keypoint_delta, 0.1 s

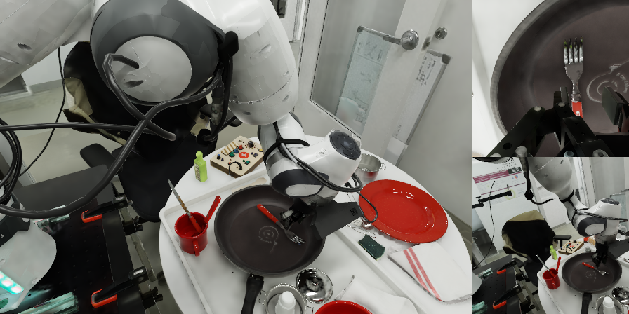R 159 673 531, -14 97 21, -86 -2 -51, 41. Camera 751, 0 64 77, 100 0 0

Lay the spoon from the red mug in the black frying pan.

R421420498534504471509501524
